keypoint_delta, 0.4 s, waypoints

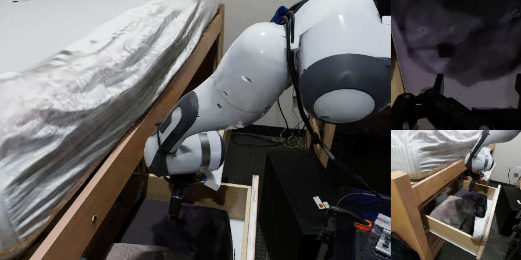R -50 695 728, -12 99 1, -18 -1 -98, 87. Camera 1414, 0 51 86, 100 0 0

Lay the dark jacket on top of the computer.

R487606509493497509498500499
